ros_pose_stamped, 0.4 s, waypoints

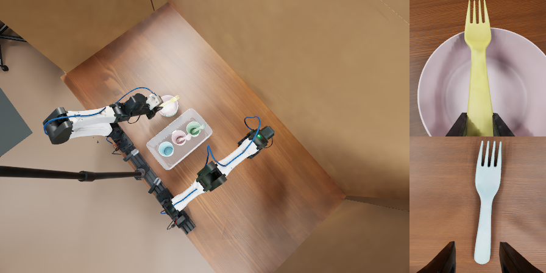R 474 -263 71, -3 1 -100, -5 -100 -1, 35. L 275 211 77, 73 -9 -68, -14 -99 -1, 18. Camera 204 -263 1168, 14 17 -98, 77 -64 0
right_pose: {position: {x: 0.4740, y: -0.2629, z: 0.0711}, orientation: {x: -1.000, y: 0.026, z: 0.016, w: 0.004}}
right_gripper: {position: 0.0347}
left_pose: {position: {x: 0.2753, y: 0.2106, z: 0.0766}, orientation: {x: 0.914, y: -0.067, z: 0.398, w: 0.022}}
left_gripper: {position: 0.0183}

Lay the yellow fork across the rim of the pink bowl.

right_pose: {position: {x: 0.4742, y: -0.2693, z: 0.0564}, orientation: {x: -0.999, y: 0.035, z: 0.029, w: 0.002}}
right_gripper: {position: 0.0333}
left_pose: {position: {x: 0.2740, y: 0.2057, z: 0.0766}, orientation: {x: 0.915, y: -0.068, z: 0.397, w: 0.032}}
left_gripper: {position: 0.0000}
